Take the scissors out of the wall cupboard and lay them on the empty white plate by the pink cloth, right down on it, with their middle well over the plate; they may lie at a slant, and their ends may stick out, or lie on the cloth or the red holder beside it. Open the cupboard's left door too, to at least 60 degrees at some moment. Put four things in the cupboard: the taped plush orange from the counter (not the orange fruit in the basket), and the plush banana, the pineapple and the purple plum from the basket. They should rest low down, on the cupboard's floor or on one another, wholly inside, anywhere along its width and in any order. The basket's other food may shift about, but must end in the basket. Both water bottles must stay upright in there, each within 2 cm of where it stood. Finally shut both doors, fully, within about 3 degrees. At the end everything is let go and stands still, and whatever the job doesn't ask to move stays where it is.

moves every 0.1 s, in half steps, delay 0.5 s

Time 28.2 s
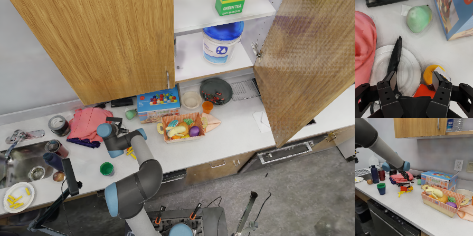C562 R409832403505593537600498492063

R507500502
R504500502
hold
hold
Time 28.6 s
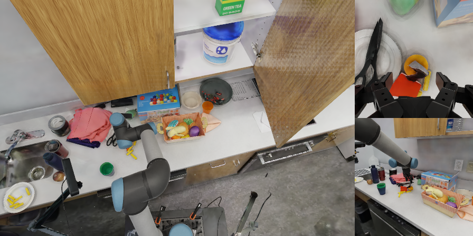C562 R420834400501599516600499498071

hold
hold
hold
hold
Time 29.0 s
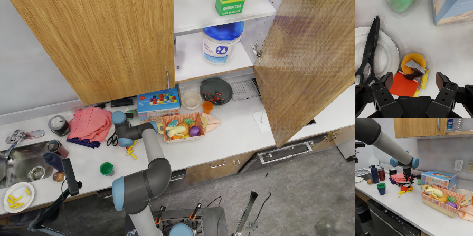C562 R421834400500599514600500499071

R500526503502496499500
R499552506502490499500
R499574508500490500500
R499592508500490500500
R501586507499494498500
R502578506
R510556502499498498493
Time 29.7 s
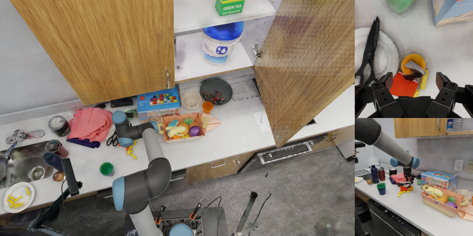C562 R421834401500599514600500499071

R518538501499500498493
R526526500497500500492
R530516499
R530512499
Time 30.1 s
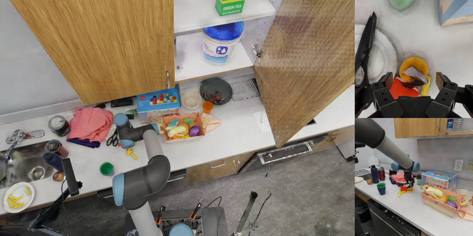C562 R421843402499599515600500503071

R529510497
R519514498
R512518498
R504526499
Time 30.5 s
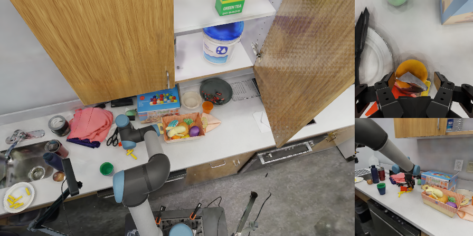C562 R423847403500599514600500503065

R498536501
R497532500
R499528498
R500522497
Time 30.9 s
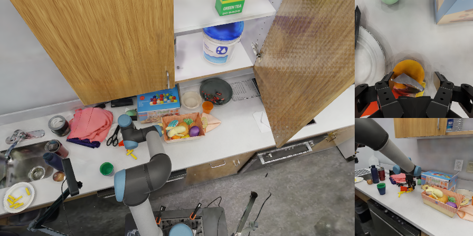C562 R425848403499599514600500503064

R502516496
R502512496499500498460
R502510496499500498460
R502508496500500500460
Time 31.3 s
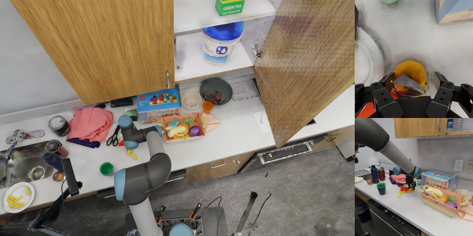C562 R425850403499599514600501503064

R500506497
R500502497500500500460
R500500497500500500460
R500500497500500500460
